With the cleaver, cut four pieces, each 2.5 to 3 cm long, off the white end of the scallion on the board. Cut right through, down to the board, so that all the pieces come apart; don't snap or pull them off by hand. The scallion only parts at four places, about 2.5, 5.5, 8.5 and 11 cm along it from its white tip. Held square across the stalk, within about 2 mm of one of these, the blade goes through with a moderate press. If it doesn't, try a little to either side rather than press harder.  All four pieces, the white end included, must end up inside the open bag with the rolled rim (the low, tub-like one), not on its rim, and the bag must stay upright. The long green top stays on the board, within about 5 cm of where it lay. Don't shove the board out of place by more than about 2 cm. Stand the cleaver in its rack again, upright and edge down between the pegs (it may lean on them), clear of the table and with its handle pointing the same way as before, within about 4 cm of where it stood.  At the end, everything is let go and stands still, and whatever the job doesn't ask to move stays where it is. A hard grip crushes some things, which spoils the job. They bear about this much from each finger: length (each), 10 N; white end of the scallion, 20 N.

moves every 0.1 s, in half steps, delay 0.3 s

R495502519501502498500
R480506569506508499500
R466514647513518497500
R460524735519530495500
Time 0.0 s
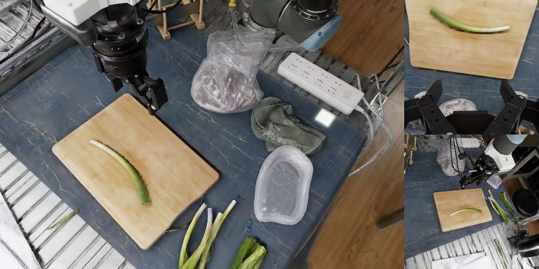C560 R470644349502600501581499441087

R469520708517526495500
R483528764519534492500
R509536805523540488500
R516532751519532489500
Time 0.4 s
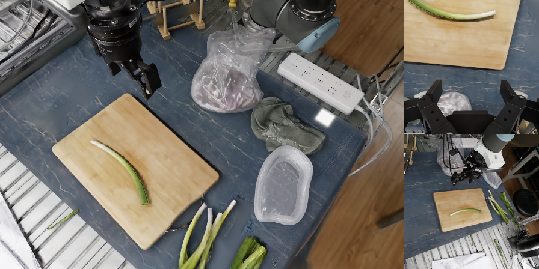C560 R466646368504600506576501435087

R546540784521538486500
R544530707516528490500
R573538731517532485500
R601544738518536481500
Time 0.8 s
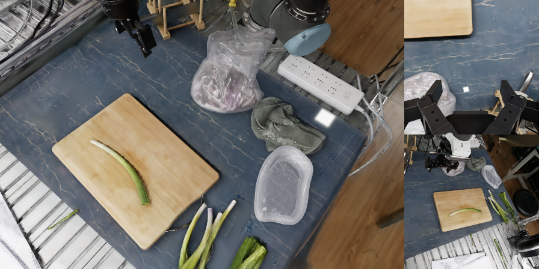C560 R466650400509599514566504425087

R589536690515528484500
R605538685514530483500
R605536656511528483500
R593530624508522486500
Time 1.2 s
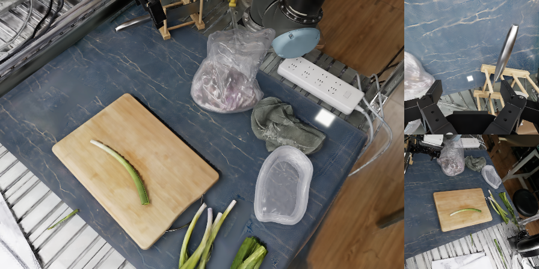C560 R474654428518597519555506417087

R568522585506516489500
R544514551504510495500
R524508527503506497500
R513504513
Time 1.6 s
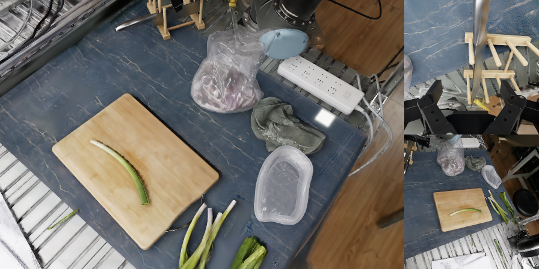C560 R486658446526594521547507412087

R506502505
R503500503
hold
hold
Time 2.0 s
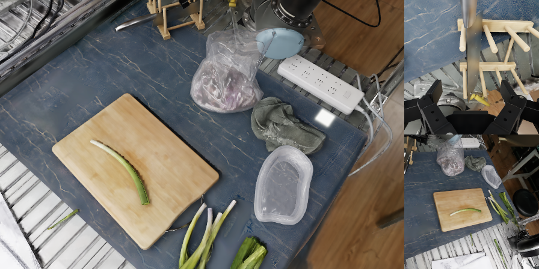C560 R488659449528594521545507411087

hold
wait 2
R500512500500498500475
R499524502500498500475
R499536502500498500475
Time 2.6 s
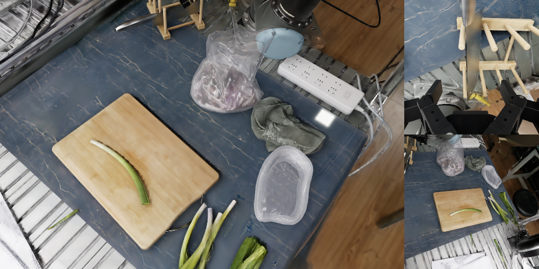C560 R489659449528594521544507411087

R497544503
R499548504500500500484
R499550504
R499542504
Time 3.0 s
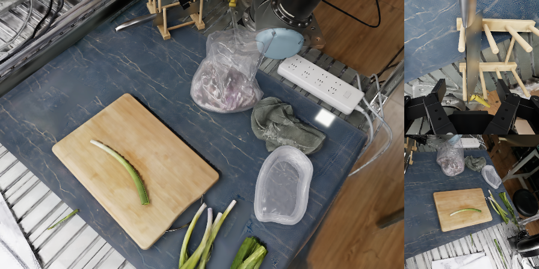C560 R489662449528594521545507411063

R497542503
R497544503
R499534502
R499524502500500500460
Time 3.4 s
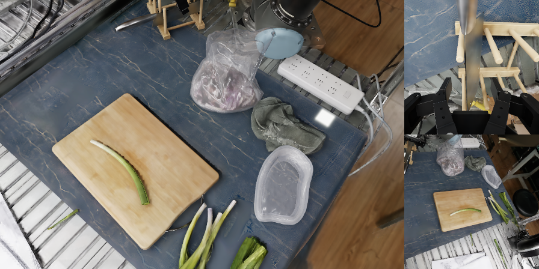C560 R489667450528594521544507411062

R499514502500500500460
R499508502500500500460
R500504500
R500502500498500499460
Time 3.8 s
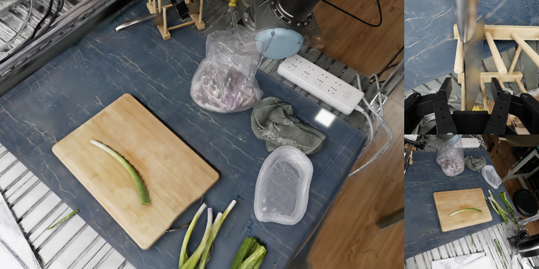C560 R489671450527594521544507411062

R500500500498500499463
R500500500500500500477
R500500500500500500478
R500498500500500500484
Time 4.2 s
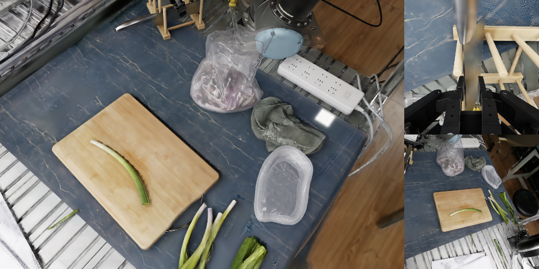C560 R489671450528594521544507411022

R500500497500500500492
R497472495498500499492
R492444494497500500492
R476410486494500498494
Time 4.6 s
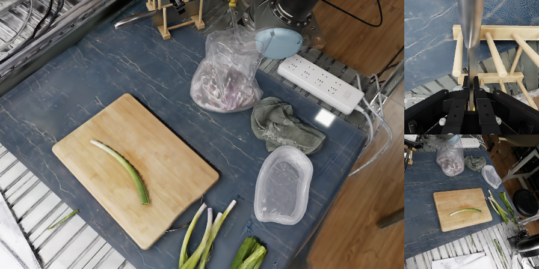C560 R488671451528594521544507411008

R457384481494500498500
R433368472493500497500
R415362462491500495500
R398364454491484495497
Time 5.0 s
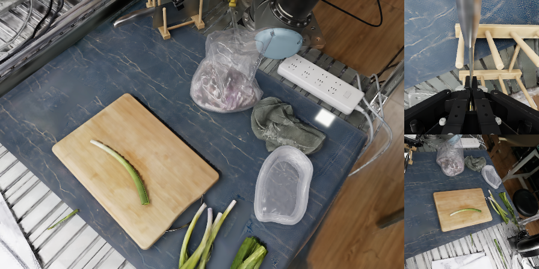C560 R487664449528594520544505411003

R389370449493468497497
R388382448494452498497
R390392448498442499497
R405410455500436500497
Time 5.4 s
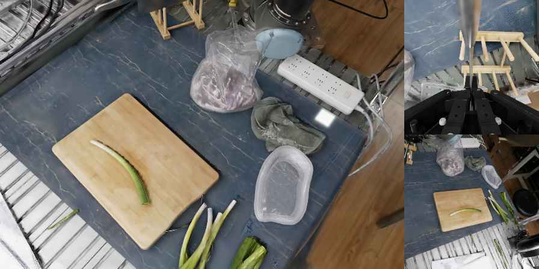C560 R476648445530594517547501412003

R418424462500434500497
R444448473500450500497
R464466484500466500497
R481480492500480500497
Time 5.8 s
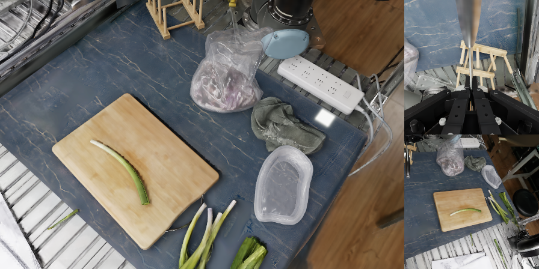C560 R464636439526594523567500426003

R490490497502490501497
R496494499
R497496500
hold
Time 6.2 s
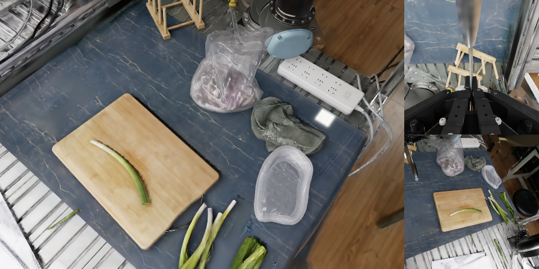C560 R460632437522594526577499436003

hold
hold
hold
hold
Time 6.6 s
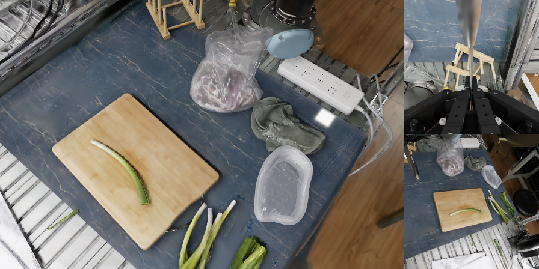C560 R459632437521594527578500437003

R501502498
R500504497498496499497
R496506492496492499497
R493510487494484498497
R488514480491478498497
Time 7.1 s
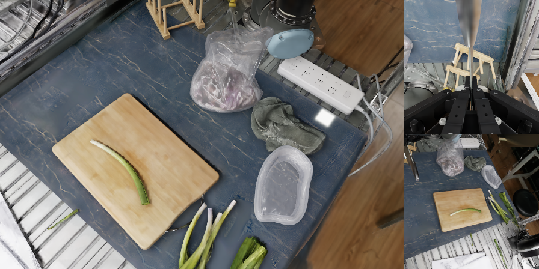C560 R459632437521594527578501437003

R484518472490470497497
R479524465487462497497
R476528460485456496497
R474532453483450496497
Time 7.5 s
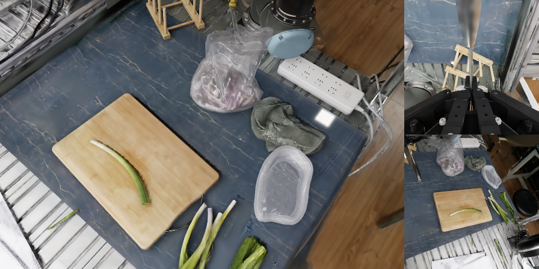C560 R458633435520595526581499442003

R470534448483444496497
R470536442480438497497
R466538437480432497497
R465542431480426497497
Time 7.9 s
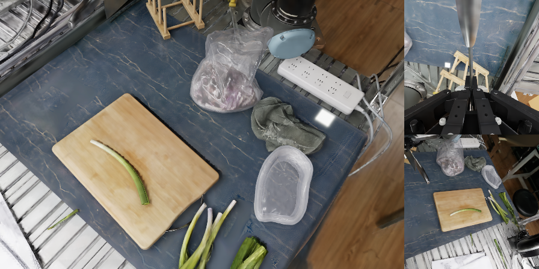C560 R455636430516596523591494458003

R465542426480422497497
R464544420478416498497
R464544417478412498497
R465546413479410501497
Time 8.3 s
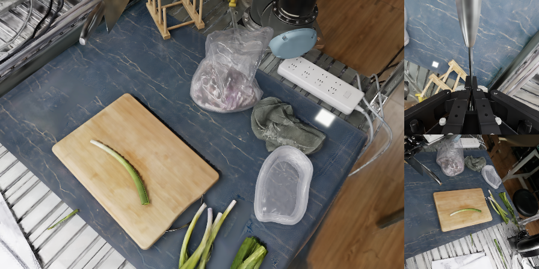C560 R451640423511598519599491486003

R467546410479406501497
R468546405480404502497
R471544402482400503497
R473544399481398505497
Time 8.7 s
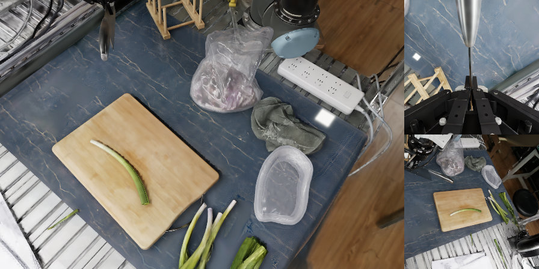C560 R446645413506599513597491523003

R476542399482396506497
R479540396484394507497
R482540395485394509497
R484538395486394512497
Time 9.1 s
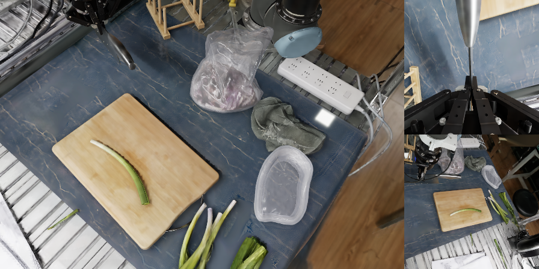C560 R443650401500600506579496561003

R489536396487394513497
R492534396489394514497
R496532397490396515497
R500530398489396517497
